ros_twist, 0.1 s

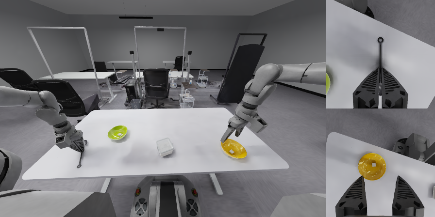R 279 -402 134, 0 0 -100, -36 93 0, 119. L 258 600 19, 0 0 -100, -44 90 0, 6. Base. Camera -115 27 616, 84 1 -55, 1 -100 0

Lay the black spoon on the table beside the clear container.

right_twist: {linear: {x: 0.000, y: 0.000, z: 0.000}, angular: {x: 0.00, y: 0.00, z: 0.00}}
right_gripper: {position: 0.120}
left_twist: {linear: {x: 0.021, y: 0.002, z: 0.010}, angular: {x: 0.02, y: -0.04, z: -0.01}}
left_gripper: {position: 0.000}
cmd_vel: {linear: {x: 0.000, y: 0.000}, angular: {z: 0.00}}
